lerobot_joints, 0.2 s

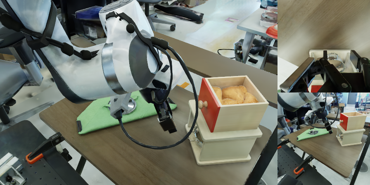R joints 10 26 -18 -131 -43 173 74, 581 -63 94, 29 -23 -93, 61 79 0, 52. Camera 217 -325 557, 53 56 -63, 73 -69 0
{"j1.pos": 10.1, "j2.pos": 25.6, "j3.pos": -18.2, "j4.pos": -131.4, "j5.pos": -42.9, "j6.pos": 173.2, "j7.pos": 74.4, "grip.pos": 58}

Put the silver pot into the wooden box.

{"j1.pos": 11.9, "j2.pos": 24.5, "j3.pos": -20.0, "j4.pos": -132.8, "j5.pos": -44.0, "j6.pos": 173.2, "j7.pos": 76.5, "grip.pos": 59}
